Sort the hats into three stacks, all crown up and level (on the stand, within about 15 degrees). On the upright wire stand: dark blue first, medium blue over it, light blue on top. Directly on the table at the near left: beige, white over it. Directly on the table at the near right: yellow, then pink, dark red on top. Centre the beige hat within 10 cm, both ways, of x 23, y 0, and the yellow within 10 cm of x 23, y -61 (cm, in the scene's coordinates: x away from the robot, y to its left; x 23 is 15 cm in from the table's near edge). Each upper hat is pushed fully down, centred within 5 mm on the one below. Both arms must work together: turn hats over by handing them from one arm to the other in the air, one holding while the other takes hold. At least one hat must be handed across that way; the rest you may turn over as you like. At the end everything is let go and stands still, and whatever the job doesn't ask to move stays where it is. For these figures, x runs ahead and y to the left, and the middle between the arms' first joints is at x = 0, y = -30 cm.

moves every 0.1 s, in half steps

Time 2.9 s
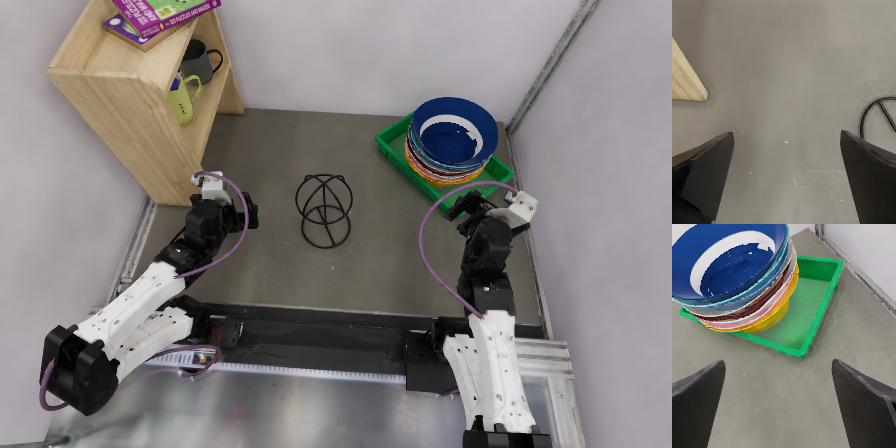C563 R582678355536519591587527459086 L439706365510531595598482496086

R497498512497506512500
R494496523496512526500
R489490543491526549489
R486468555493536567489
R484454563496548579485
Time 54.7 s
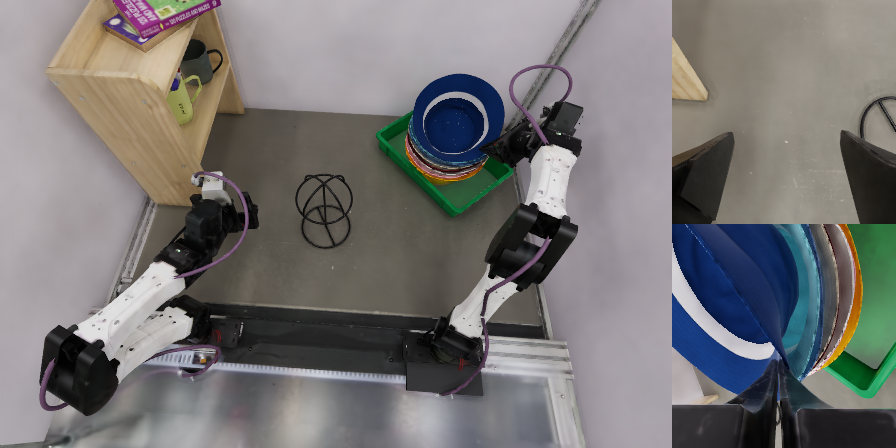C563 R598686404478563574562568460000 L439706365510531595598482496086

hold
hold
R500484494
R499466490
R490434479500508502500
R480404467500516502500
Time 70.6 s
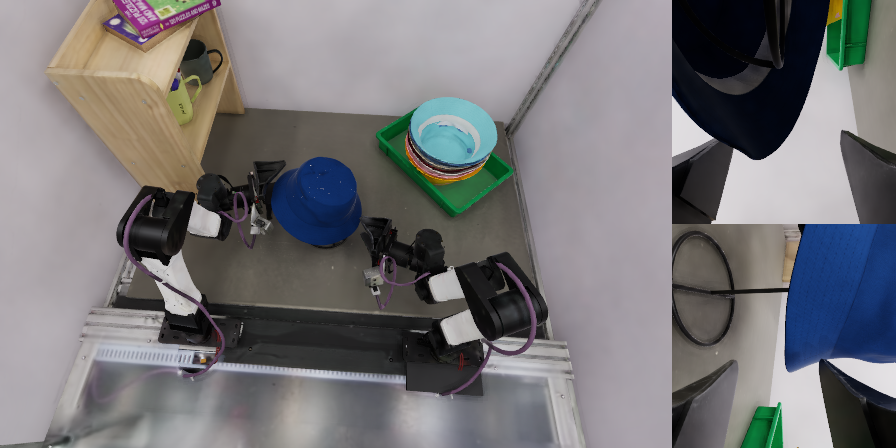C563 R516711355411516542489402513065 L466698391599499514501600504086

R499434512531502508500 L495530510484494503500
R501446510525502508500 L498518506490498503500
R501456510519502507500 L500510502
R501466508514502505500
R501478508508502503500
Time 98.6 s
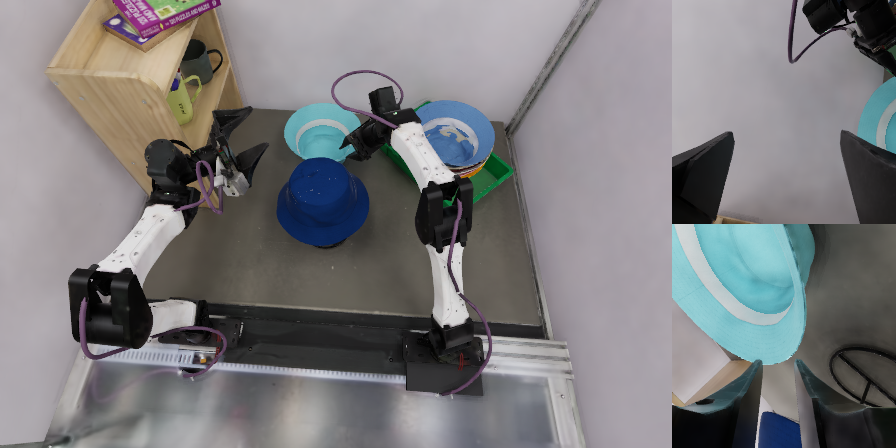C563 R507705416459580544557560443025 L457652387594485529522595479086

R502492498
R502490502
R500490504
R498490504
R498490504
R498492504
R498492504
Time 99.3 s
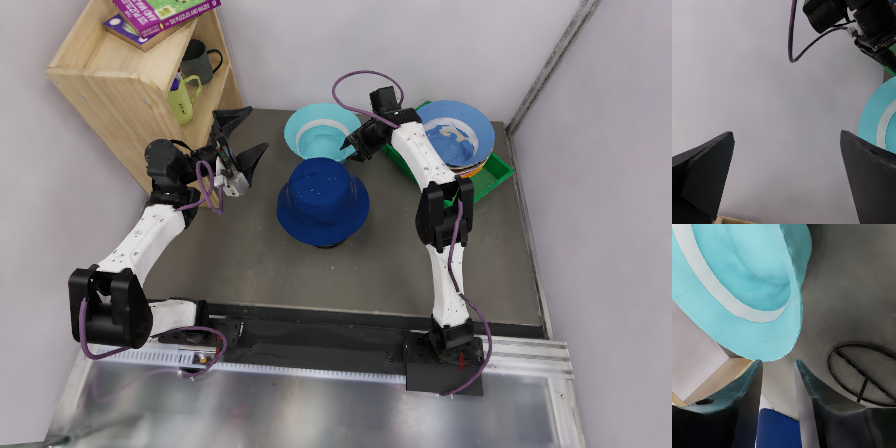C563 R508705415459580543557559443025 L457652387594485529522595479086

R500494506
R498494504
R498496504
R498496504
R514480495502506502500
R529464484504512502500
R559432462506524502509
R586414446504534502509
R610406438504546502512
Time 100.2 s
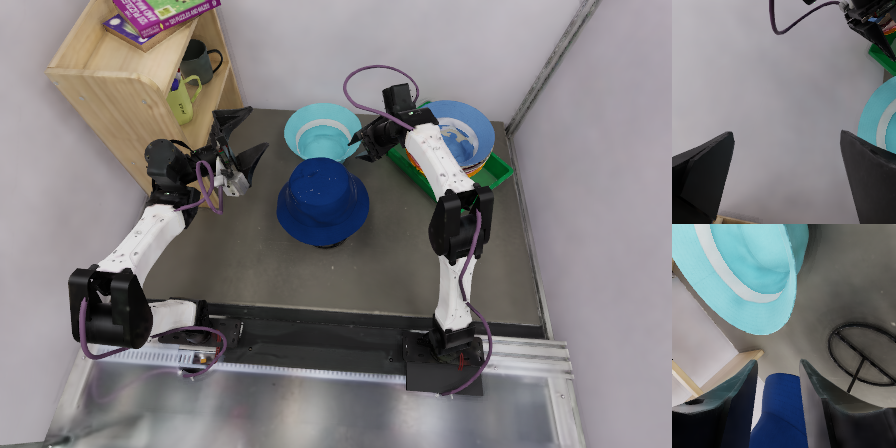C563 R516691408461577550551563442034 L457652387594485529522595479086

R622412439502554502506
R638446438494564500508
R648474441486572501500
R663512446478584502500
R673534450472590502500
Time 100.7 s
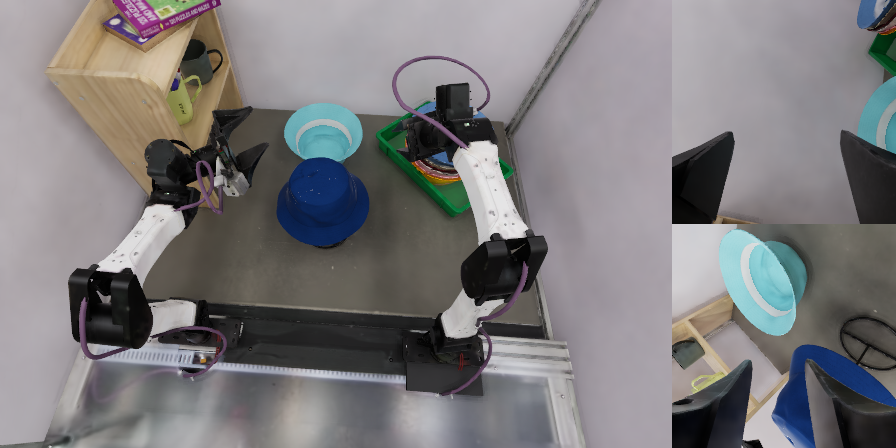C563 R543672397481573566524568431043 L457652387594485529522595479086

R677554453470596502500
R677558457468596504500
R645584482472580504500
R613604504474560502500
R566624527478538502500
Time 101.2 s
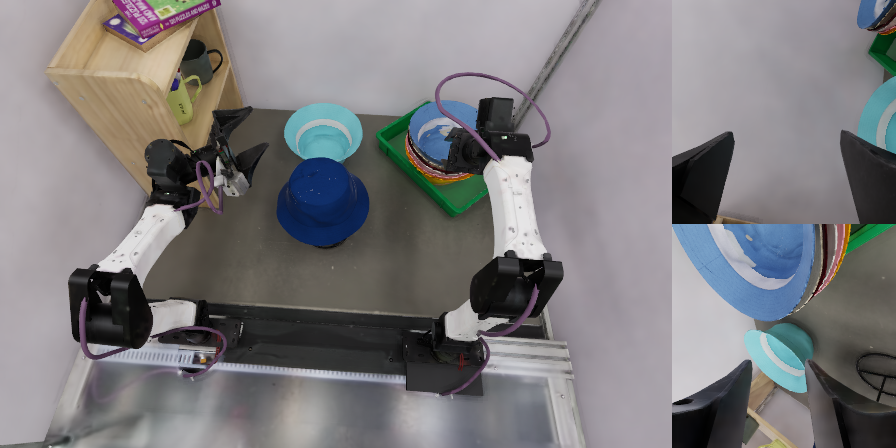C563 R571676391510579561487562422043 L457652387594485529522595479086

R541628547484522499500
R526620554488514499500
R524612550488510499500
R522586534490510499500
R520566523492508499500
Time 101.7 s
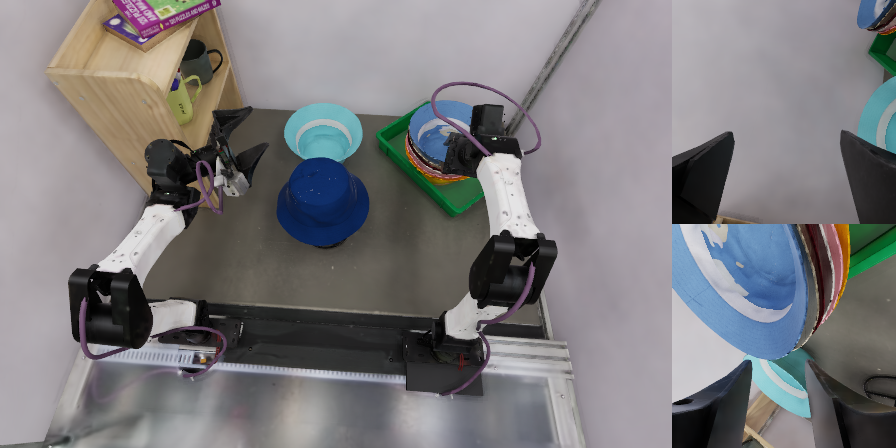C563 R574687398512580559484560422043 L457652387594485529522595479086

R515558511490508499500
R513560507488508499500
R512562503486506499500
R512562503486506499500
R510558501486506499500
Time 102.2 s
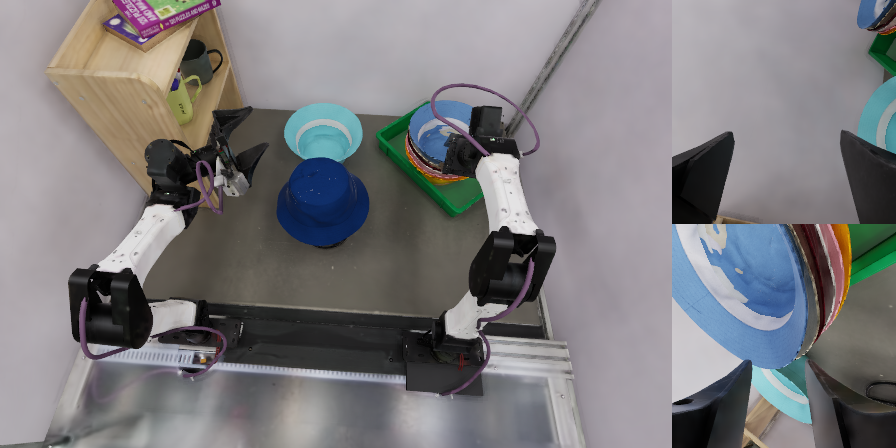C563 R575690399513581558483559421043 L457652387594485529522595479086

R508540501490506499500
R506514500
hold
R500494500
R498494500
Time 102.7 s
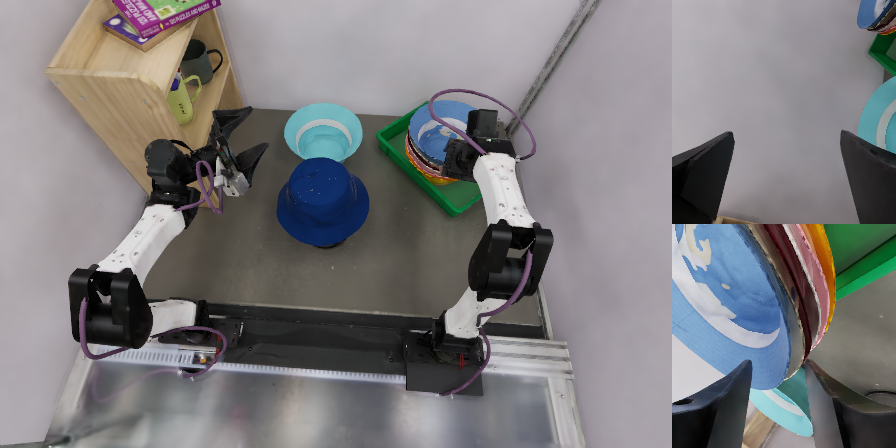C563 R576695399515583554481556420043 L457652387594485529522595479086

R498494498
R498494498
R498494498
R498494498
R498494498
R498496498
R498496498
R498496500
R496496500
R496496500502498500465
R498496500502498500465
R500496500502500500475
R498496500
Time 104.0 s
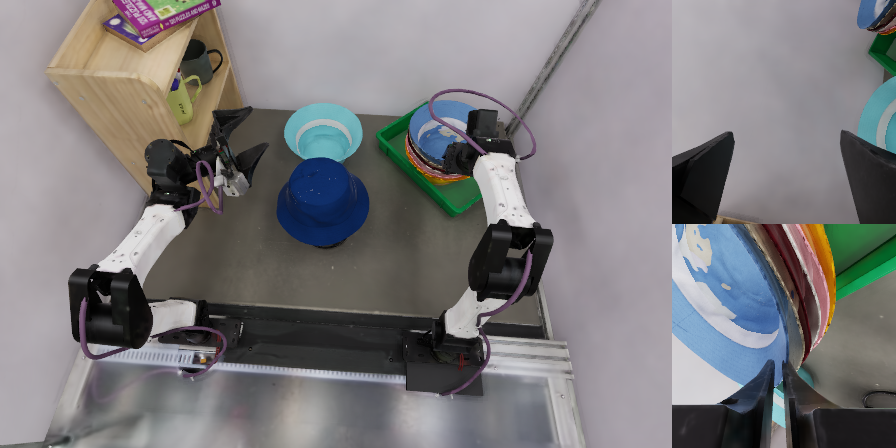C563 R576695399515583554481556420006 L457652387594485529522595479086

R498496500
hold
hold
R501512510
R503526518
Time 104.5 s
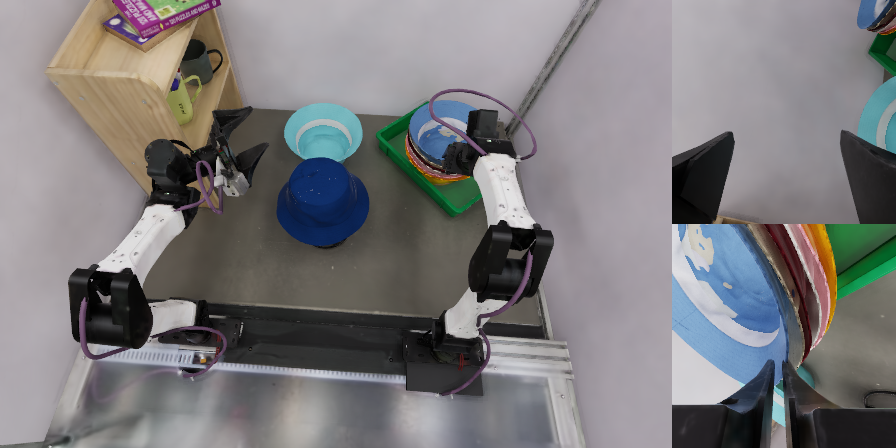C563 R576694399515582555481557420006 L457652387594485529522595479086

R503528520
R505528520
R503526516
R501528514
R501530512494498502494
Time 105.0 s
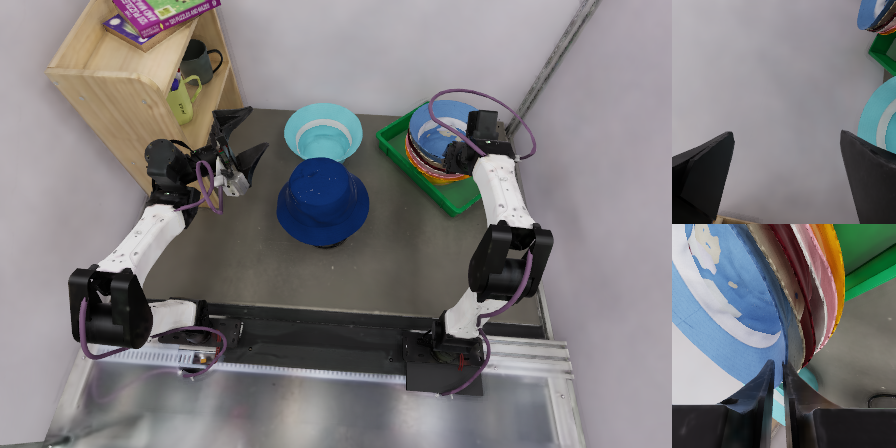C563 R576694400515581557482559422004 L457652387594485529522595479086

R501530510494498502494
R501530510494498502500
R501530510494498502500
R501528510494498502500
R501526508494500500500
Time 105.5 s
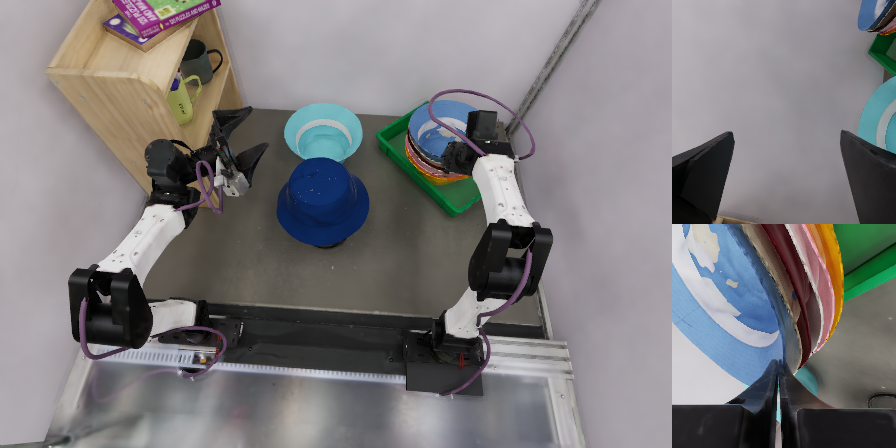C563 R576695401514581557481559421000 L457652387594485529522595479086

R502500504
R502478502
R502444498
R502414494
R501372490
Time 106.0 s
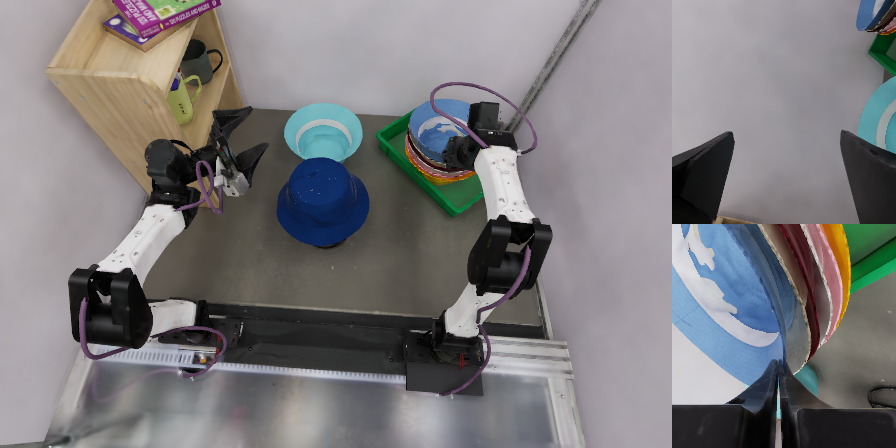C563 R576690402513583554481556419000 L457652387594485529522595479086

R501340488
R501354484
R498396474
R497458464486500499500
R498492466484500499500
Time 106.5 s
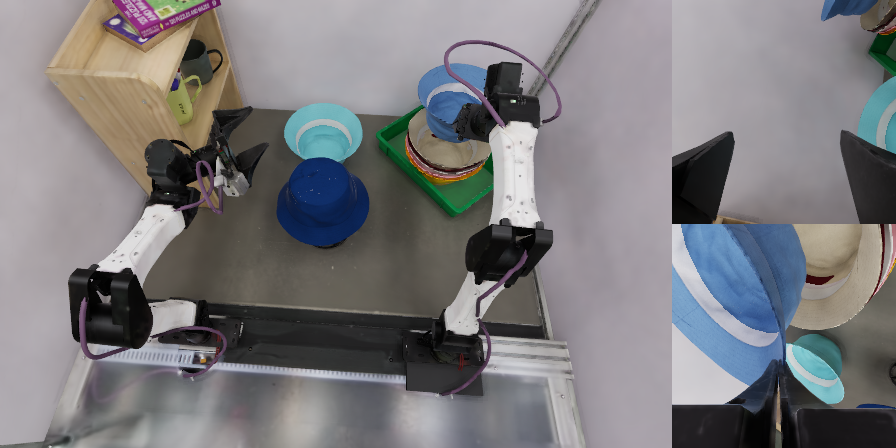C563 R576668404514580558481560422000 L457652387594485529522595479086

R498500472488500499500
R498490478
R499480484
R499476488
R499476490
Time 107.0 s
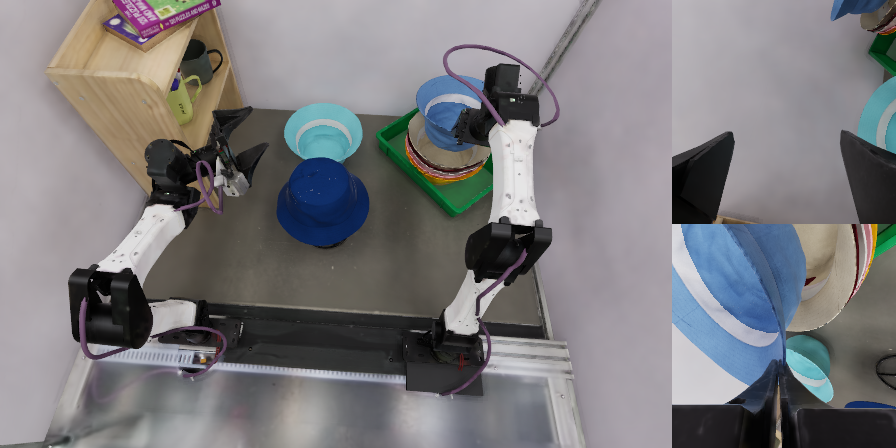C563 R576670401513583553481555419000 L457652387594485529522595479086

R502478494
R504484496
R504490496
R502490496
R500492498
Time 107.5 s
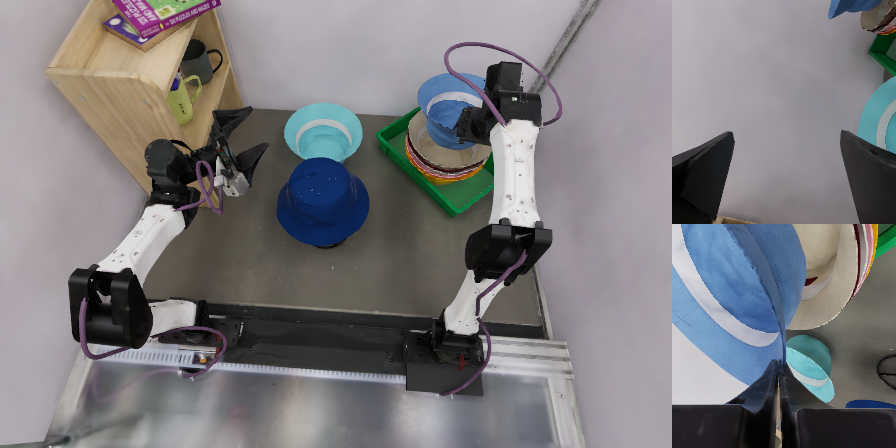C563 R576668401514583554481556419000 L457652387594485529522595479086

R500492498
R500492498
R500492498
R500492498
R500492498
R500496498
hold
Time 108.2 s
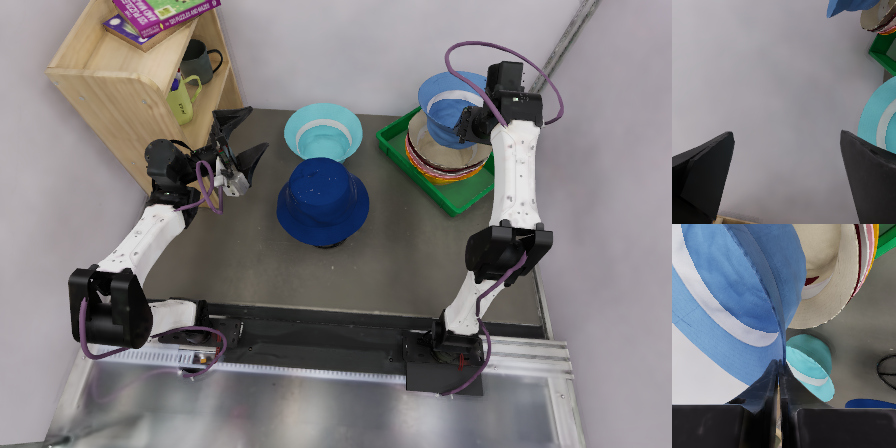C563 R576667400514582555482557420000 L457652387594485529522595479086

hold
R500504502
R500506502
R500506502
R497490490508488493500
R494474476515476487500
R489446455528456474500
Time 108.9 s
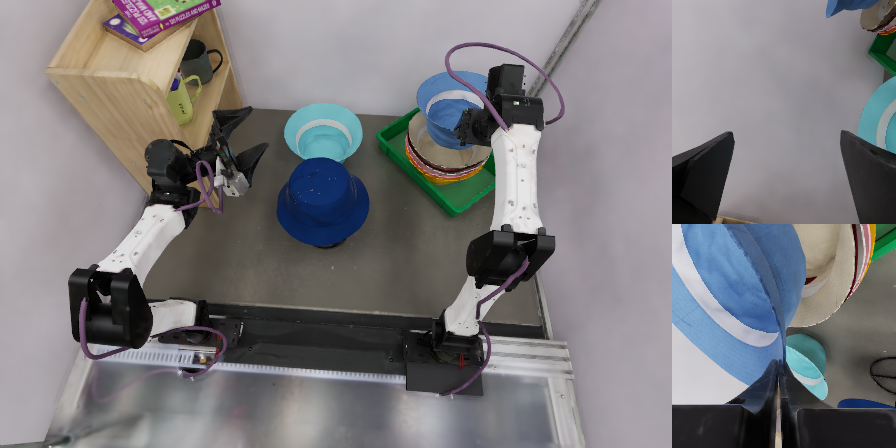C563 R576666397514581557488559420000 L457652387594485529522595479086

R484418441542440467500
R482402439551428458500
R478400443555422452500
R471412458558426442500
R464428470558430436500
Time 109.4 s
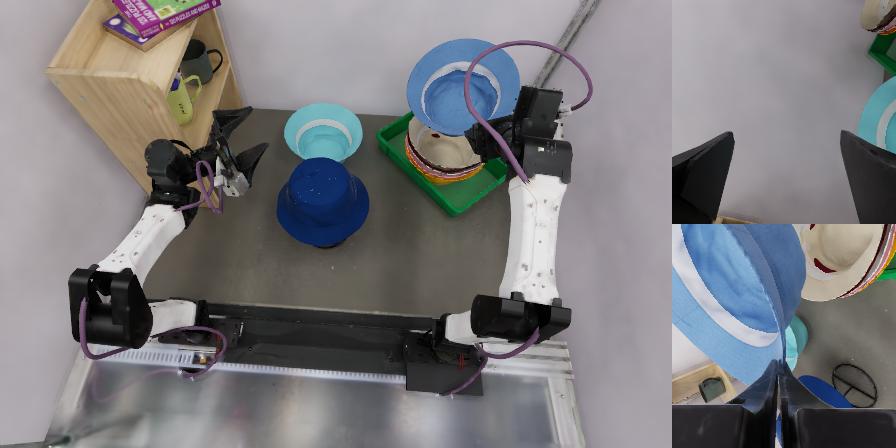C563 R573648382507557582533576444000 L457652387594485529522595479086

R461442483559440432500
R462438495565450427500
R460438505571460425500
R457436511577466422500
R459434515581474420500
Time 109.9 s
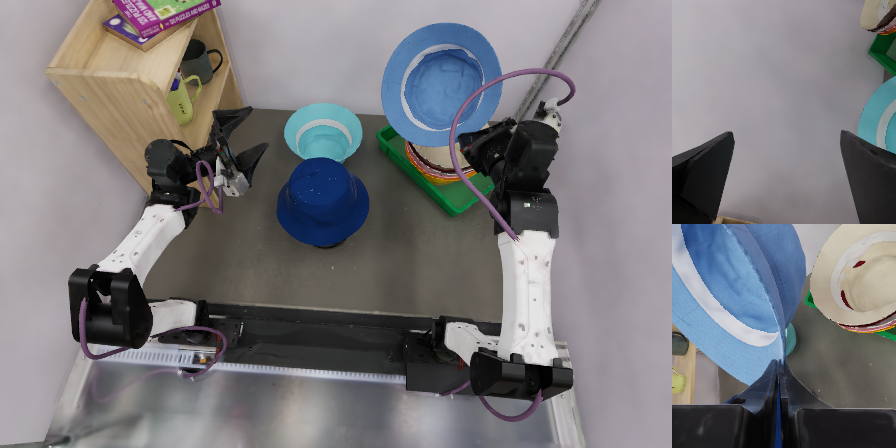C563 R565641375498524597574566485000 L457652387594485529522595479086

R465430515583480422500
R469424514585484422500
R469418510587486422500
R466418504587486422500
R458422497589486422500
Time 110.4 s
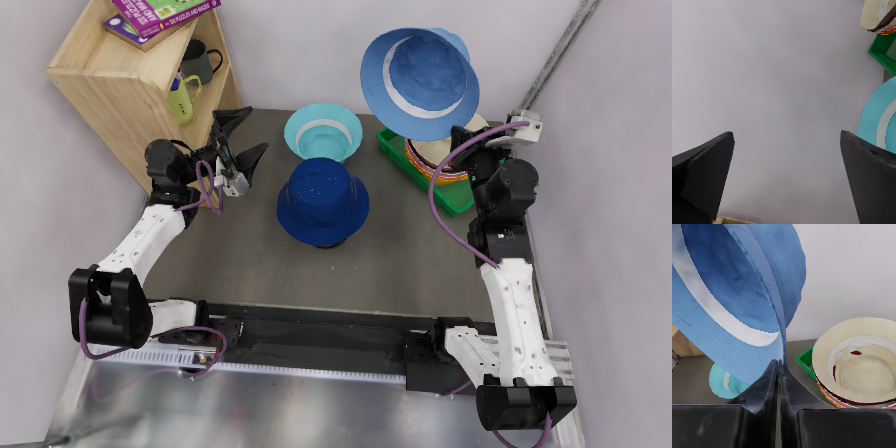C563 R559634374489484598596525515000 L457652387594485529522595479086

R445428488589484422500
R430436481589484420500
R416446474589486420500
R406456469589490420500
R395476467587494420500
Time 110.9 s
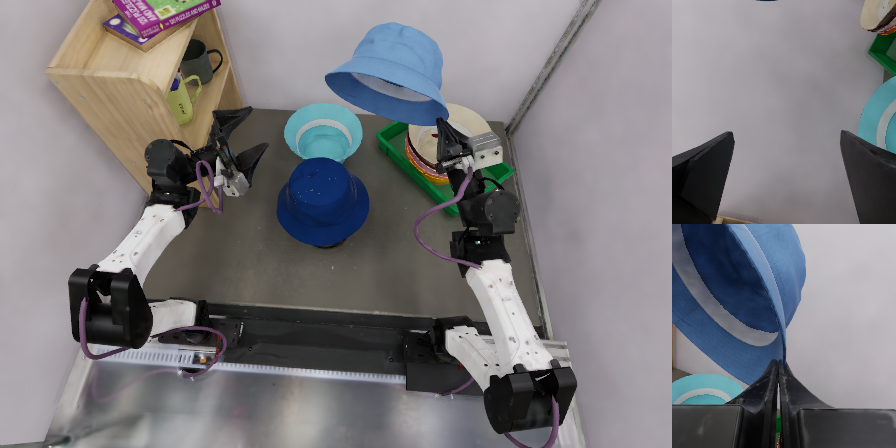C563 R546627370465451580593471523000 L457652387594485529522595479086

R389494468585500422500
R383508464587504424500
R379514460589508426500
R379520458587510426500
R381522456587512428500
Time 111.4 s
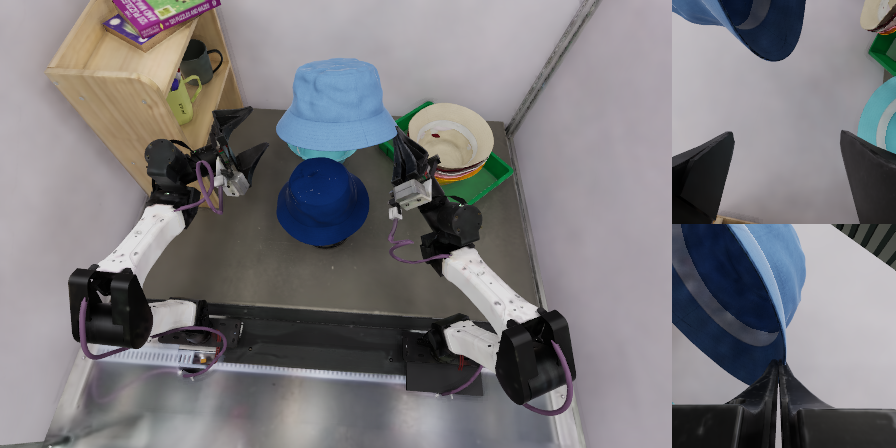C563 R524629365439442553569428500000 L457652387594485529522595479086

R403520461574512441500
R422522469561510452500
R451522483538506467500
R469522492523504480500
R480522499509500489500
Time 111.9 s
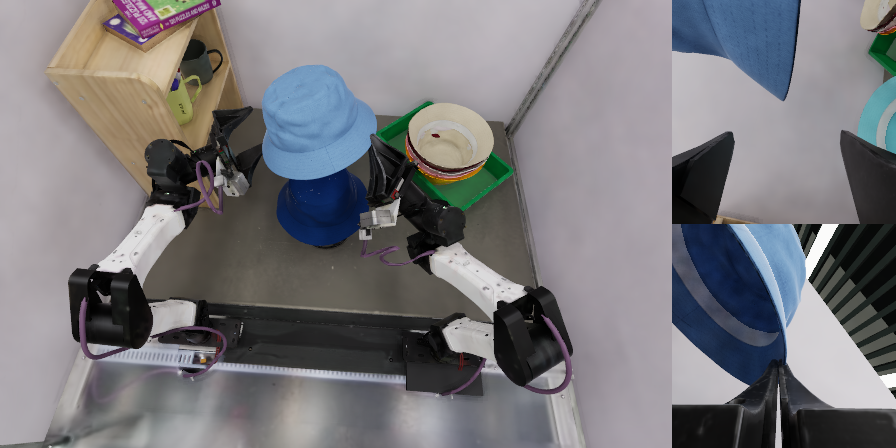C563 R514629359428442538550418472000 L457652387594485529522595479086

R482524505501498492500
R483528509498496494500
R483530511496496494500
R485528509496496494500
R490520505496498496500
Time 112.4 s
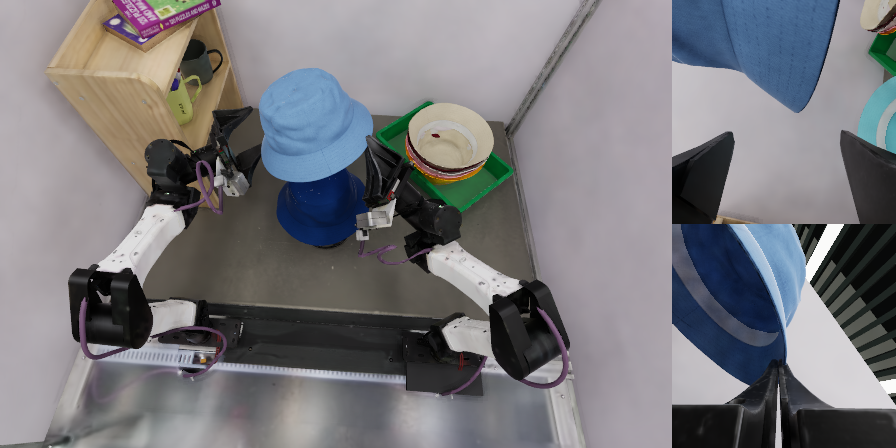C563 R512632360426444538548417472000 L457652387594485529522595479086

R496508498
R500502498
hold
hold
hold
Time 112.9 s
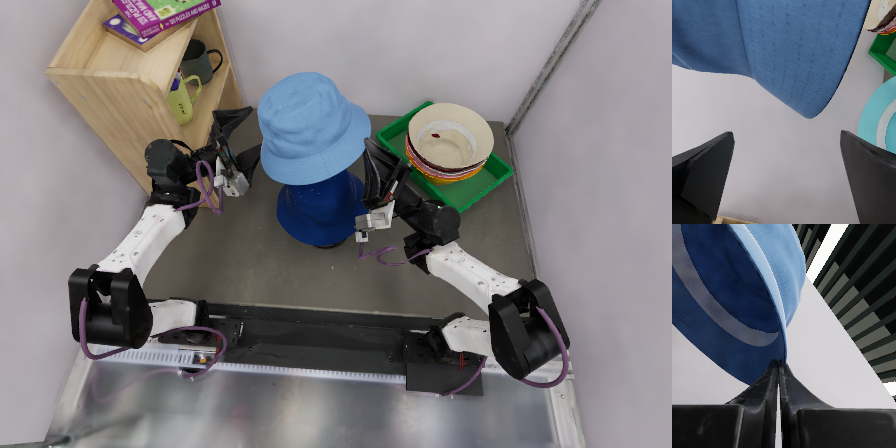C563 R511633360425445537548417472000 L457652387594485529522595479086

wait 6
L518488503506506494500
L537476507511512489500
L547464511513516485500
L547454513513516483500
L529434508513510485500
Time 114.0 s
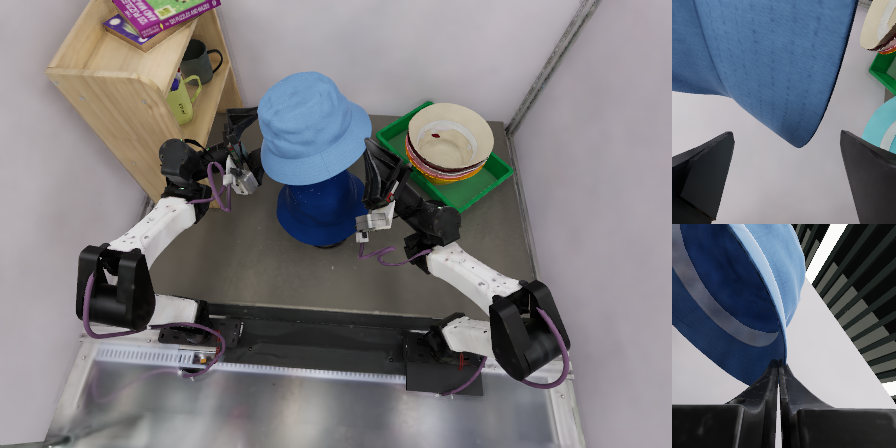C563 R511632360426445537548417472000 L465652389596481521524595480086

L512420501513506487500
R500504502500500502514 L500434498509500491500
R500504502502498506506 L498456500506500496500
R500510502500500504505 L500476500502498500500
R500516504 L500478500504498504500
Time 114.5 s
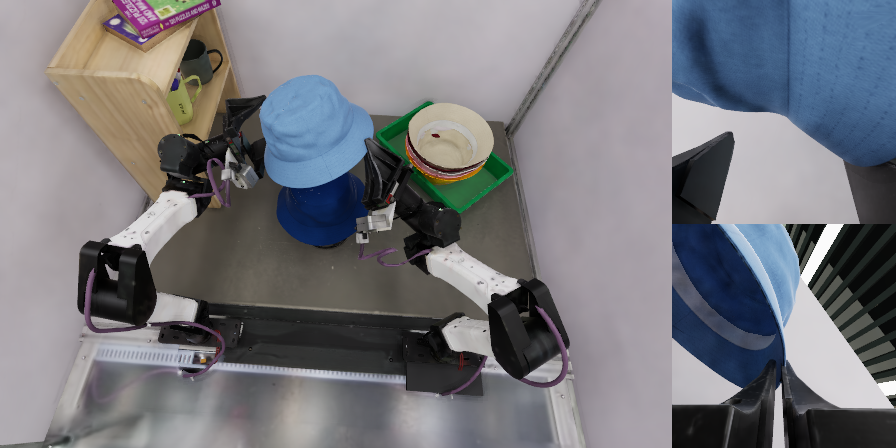C563 R512632359426443536549418470003 L466645389596477518526595484086

R500532506496500496500 L502486498507498508500
R500544506493500492505 L502490496511498511500
R500564506491500487506 L505508492513500513500
R498580504491498481505 L507522489515500515500
R498590500490498477500 L509534489515500517500
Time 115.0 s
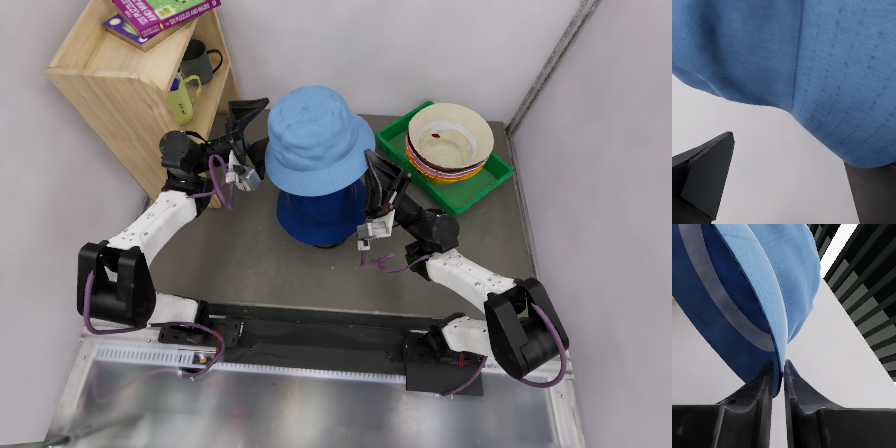C563 R513643359424449540544414475007 L467648389597483518520597488086

R496590498492496474500 L509550487513500519500
R492592495492496472505 L509556487511500519500
R490594495492494470505 L509554487513500519500
R490598497490494471507 L509552487515500519500
R490596501490496471505 L509554489515500519500
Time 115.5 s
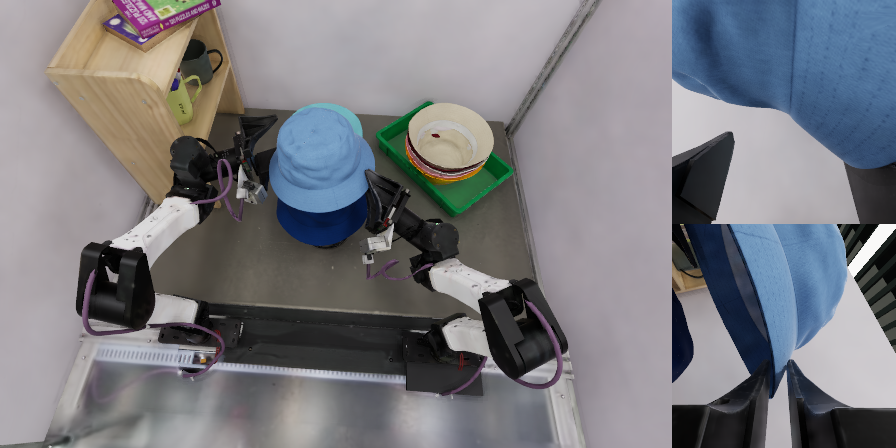C563 R513658358418463543532407480014 L468658388598492517509599494086

R492590501486496467528 L509558489513500519500
R490584503483496461525 L507560491513500517500
R488570505474496446537 L506558494511500513500
R484554503467496434521 L502556496507500508500
R478552506465496436514 L500550500504500504500
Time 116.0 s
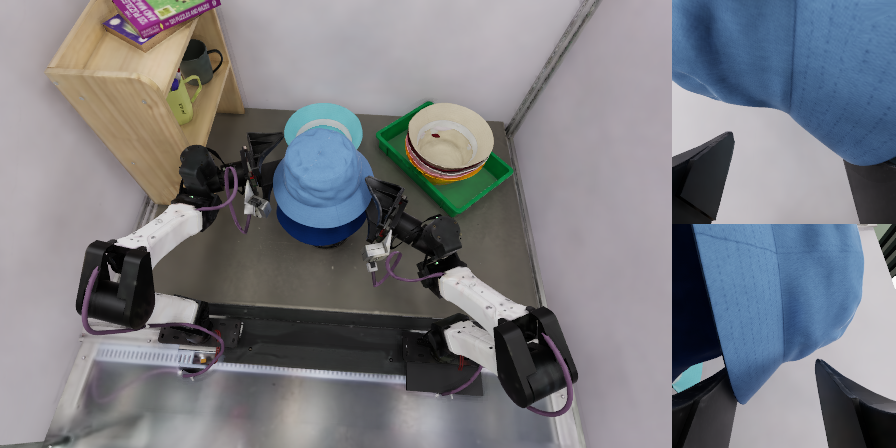C563 R514666358412486546509401487059 L469669386599499517501600498086

R477560512464496440500 L500542504
R479582512462496451500 L500526504506500500500
R484582507467496460500 L500512502508500499500
R488554503478496475500 L500502502508500499500
R490524503489494485500 L500498500506500500500
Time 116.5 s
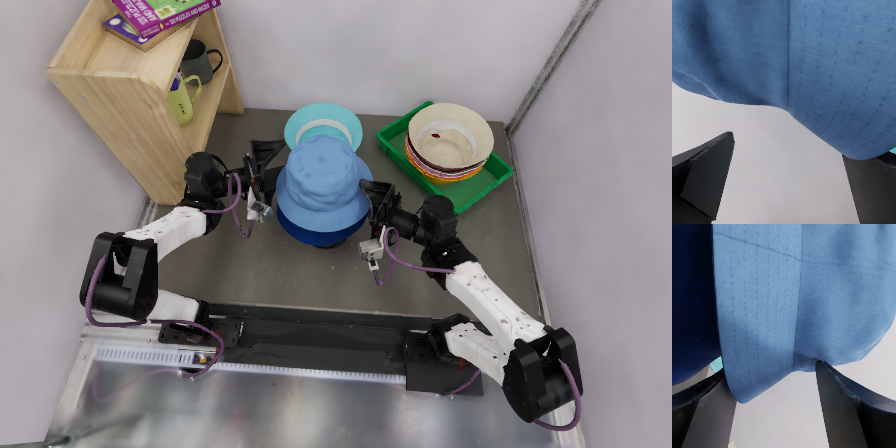C563 R513675359413513547485401501060 L469674387599500517500600498086

R490508501493494492500 L500496502
R488508501494494494500 L498494500
R490506501494496496500 L498494500
R490506501494496498500 L500494500
R492508499496496498500 L500494500
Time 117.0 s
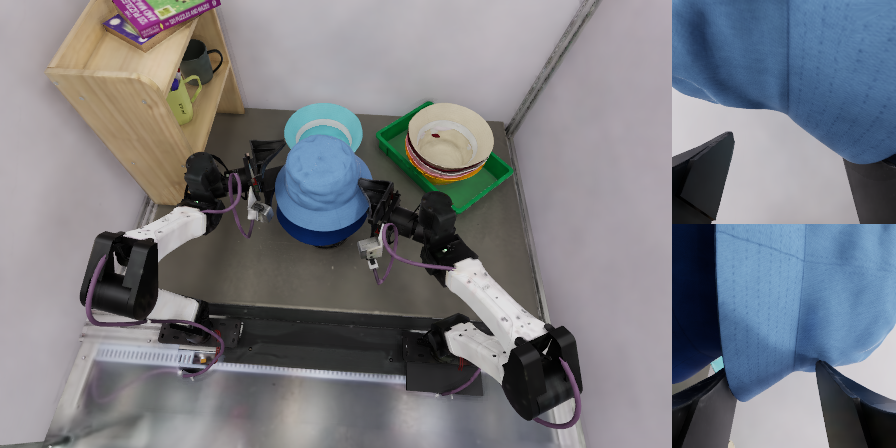C563 R513675360413516546483401502060 L469674387598500518500600498086

R494508498 L500494500
R496506496 L500494500
R496504496 L500494498
R496504496 L500494498
R496504496 L500496498
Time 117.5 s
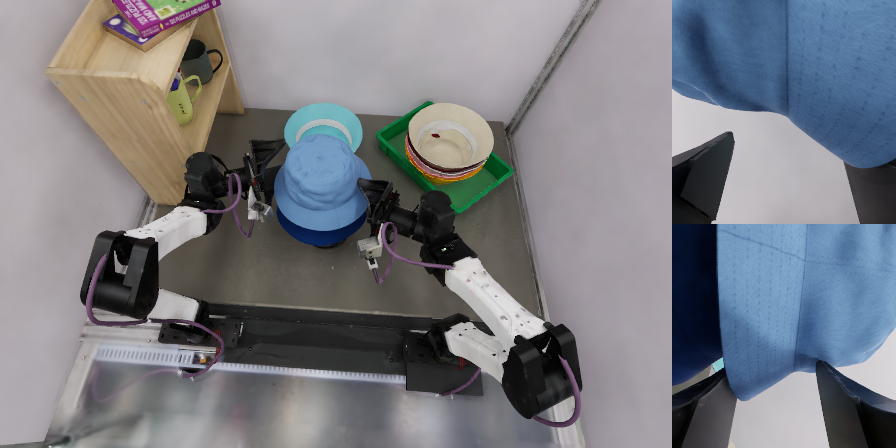C563 R512676360413517546482402502060 L469674387598500518500600500086

R498504496 L500496498
R498504496
R498502496
hold
hold
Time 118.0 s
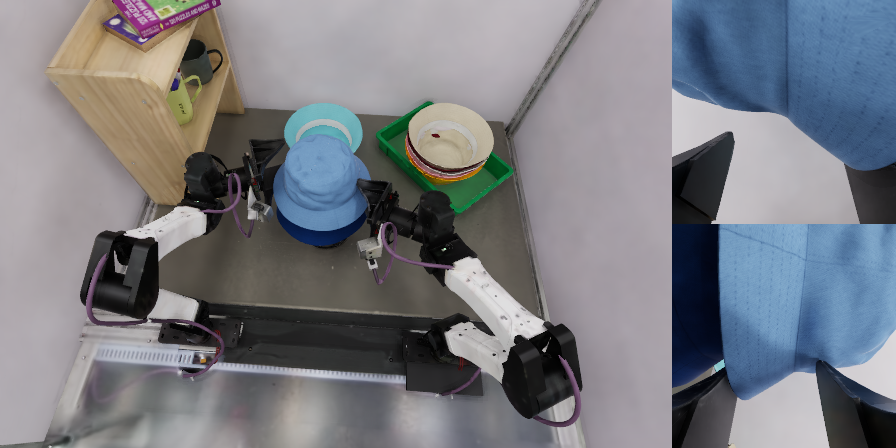C563 R512676360412517545482402503060 L469674387598500518500600500086

hold
hold
hold
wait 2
R496502504498500498500 L500500500
R490506507496500494500 L500502500
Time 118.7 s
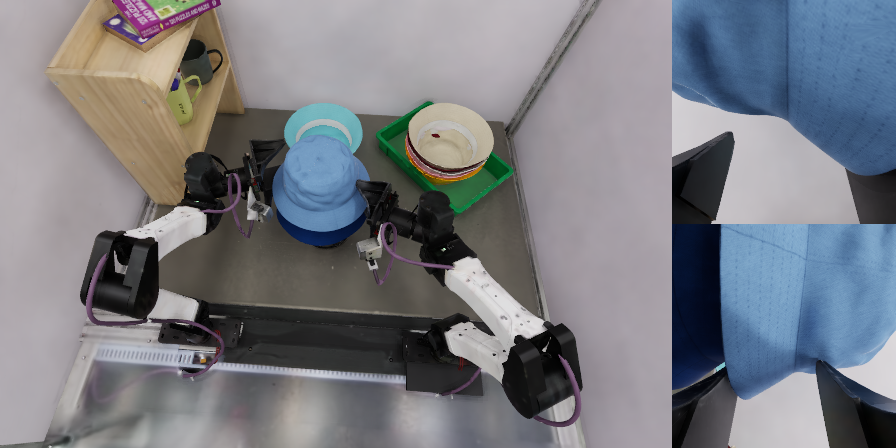C563 R511676359412518544482402503060 L469674387599500517500600500086

R490510507498500496500 L500508500
R494514506500502498500 L500512502
R504520506504504506500 L500520502
R510520503509504511500 L500528502
R512530503511504517500 L500538502
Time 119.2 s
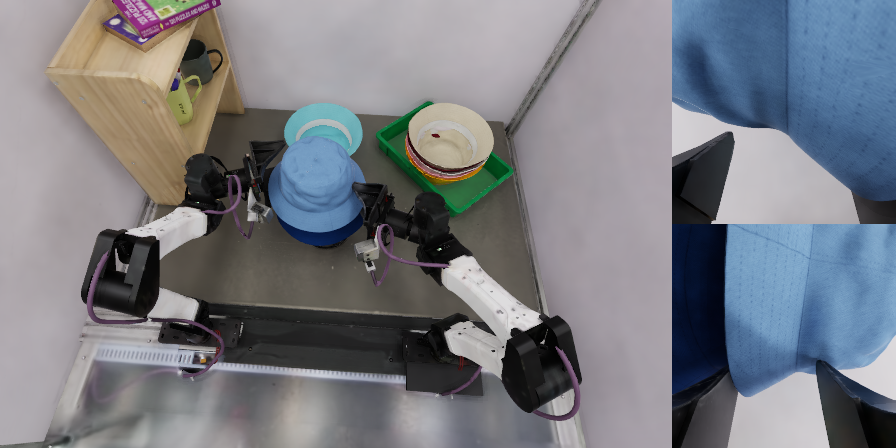C563 R510680359411517542483402504060 L469675387599499517501600502086

R514528503511504519500 L500544504
R512520503514504521500 L502546504
R514512505516504523500 L502546504
R520504503518504521500 L498546504
R526498502520506521500 L494546506
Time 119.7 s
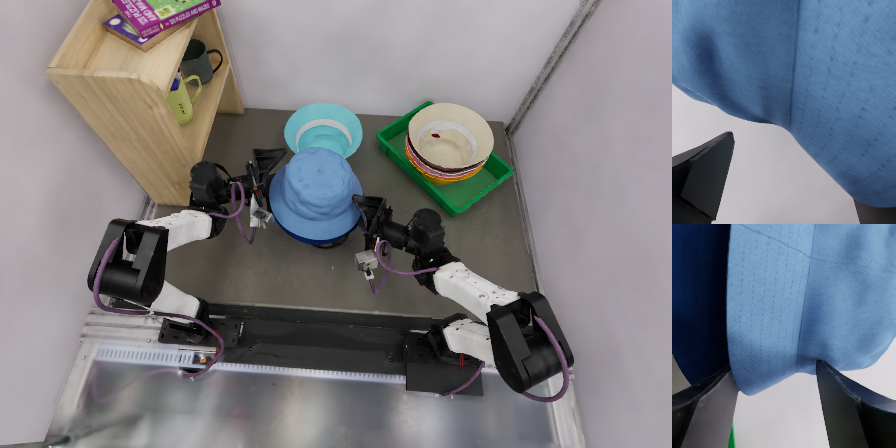C563 R510690358410511542490401504060 L470681387599499516501600503086

R532492498519506517500 L487546509
R534500494515506513500 L481552513494496500500
R535506491511506507500 L475558514490496503500
R537508491508506505500 L471556516490496503500
R541506489508504505500 L465546517490496503500
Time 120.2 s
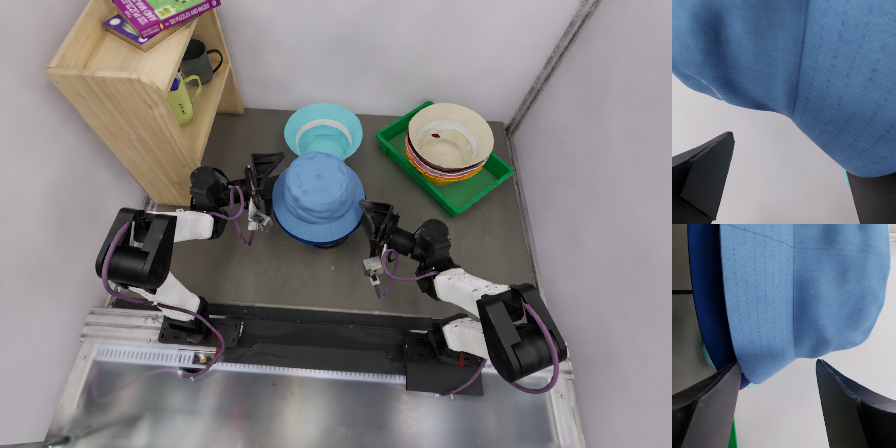C563 R514693357410506543494400501060 L467686388599499515501600504086

R545502487510504503500 L461538519492496501500
R543496485508504503500 L461532517492498501500
R537490483508504503500 L467526514490498501500
R525482486510502503500 L479522510488498501500
R517486491508504503500 L488518507488498501500
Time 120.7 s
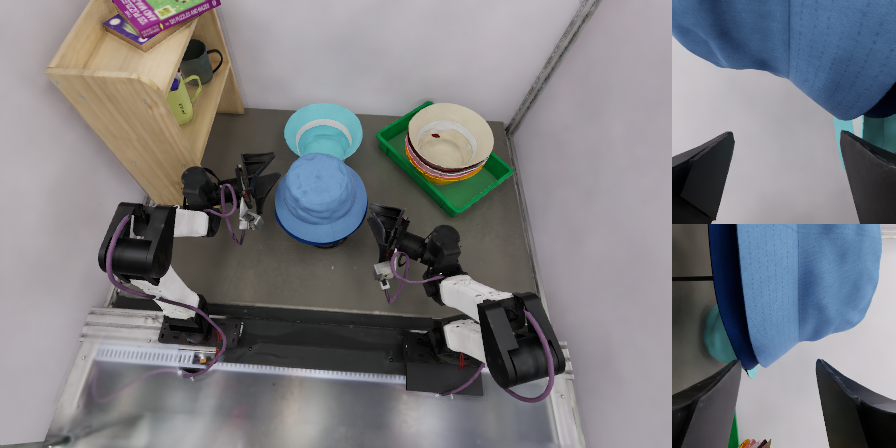C563 R519694355410504542495400499060 L461688390599499516500600506086

R514494495506504502500 L494518506488498499500
R514496497504506502500 L495518508488498499500
R514494499506506502500 L495518510488496499500
R514494499506506502500 L493520511486496499500
R512492501506506502500 L493520511486496499500
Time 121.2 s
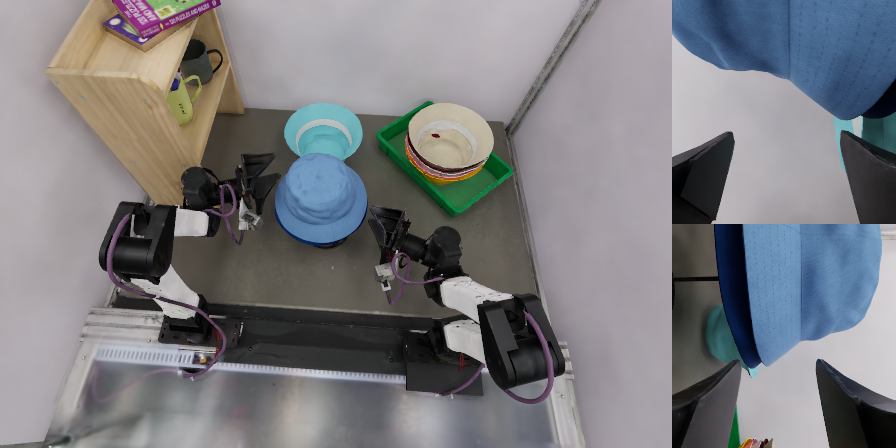C563 R520695354410504543495400499060 L461689390599499515500600506086

R508488501506504502500 L495516510488496499500
R506490502504504502500 L498512506490496501500
R504494502 L498508504494498500500
L500504502
R500502504
